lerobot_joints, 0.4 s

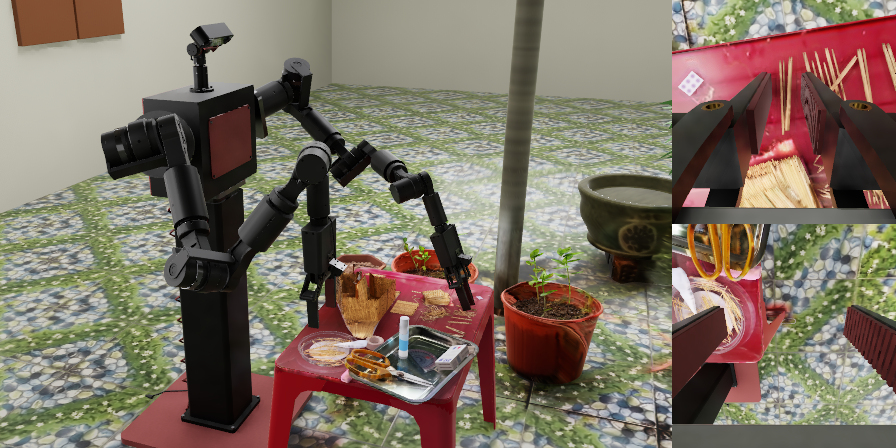R joints -69 62 126 -110 44 141 16, 451 -426 183, 2 2 -100, -2 -100 -2, 86. L joints 18 101 -57 -29 -24 67 -43, 684 84 19, 39 -7 -92, -17 -99 0, 23. Camera 939 -1676 886, -32 88 -34, 94 34 0
{"right_j1.pos": -68.8, "right_j2.pos": 61.7, "right_j3.pos": 125.7, "right_j4.pos": -110.5, "right_j5.pos": 43.7, "right_j6.pos": 141.4, "right_j7.pos": 16.0, "right_grip.pos": 100, "left_j1.pos": 17.8, "left_j2.pos": 101.0, "left_j3.pos": -56.5, "left_j4.pos": -28.6, "left_j5.pos": -23.6, "left_j6.pos": 67.3, "left_j7.pos": -43.5, "left_grip.pos": 27}

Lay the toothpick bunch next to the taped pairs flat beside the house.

{"right_j1.pos": -68.8, "right_j2.pos": 61.7, "right_j3.pos": 125.7, "right_j4.pos": -110.5, "right_j5.pos": 43.7, "right_j6.pos": 141.4, "right_j7.pos": 16.0, "right_grip.pos": 100, "left_j1.pos": 18.0, "left_j2.pos": 100.8, "left_j3.pos": -56.6, "left_j4.pos": -29.0, "left_j5.pos": -23.5, "left_j6.pos": 67.3, "left_j7.pos": -43.0, "left_grip.pos": 18}
